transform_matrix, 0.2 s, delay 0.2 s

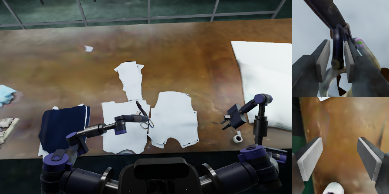R 374 -507 122, -15 43 -89, 95 -17 -25, 45. L 461 60 101, 36 -46 -81, -25 -89 39, 18. Camera -100 32 1253, 55 1 -83, -3 -100 -3
right matrix: 0.259 0.953 -0.155 0.374 0.885 -0.170 0.433 -0.507 0.386 -0.249 -0.888 0.122; gripper: 0.045
left matrix: 0.901 -0.245 0.359 0.461 -0.057 -0.885 -0.461 0.060 0.431 0.395 -0.811 0.101; gripper: 0.018

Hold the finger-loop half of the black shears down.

right matrix: -0.047 0.993 -0.108 0.333 0.917 0.086 0.389 -0.616 0.396 -0.081 -0.915 0.100; gripper: 0.087
left matrix: 0.894 -0.303 0.331 0.477 -0.117 -0.869 -0.481 0.181 0.433 0.391 -0.812 0.099; gripper: 0.000
